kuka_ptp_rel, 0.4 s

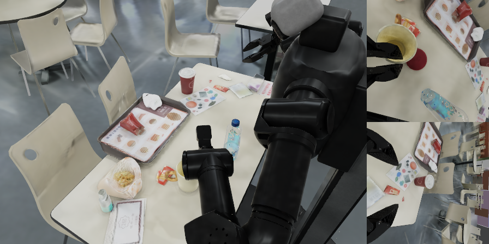R joints 4 -7 -48 -130 32 47 93, 374 -453 233, 76 29 -58, 36 -93 1, 92. L joints 18 70 -15 -146 50 51 3, 267 152 94, 33 -47 -82, -82 -57 0, 9. Camera -26 755 967, 38 -62 -69, -86 -52 0

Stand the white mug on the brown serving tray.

L: PTP_REL {A1 0.12, A2 0.72, A3 2.15, A4 -1.43, A5 2.97, A6 1.31, A7 1.21}
L: GRIP(0.0)
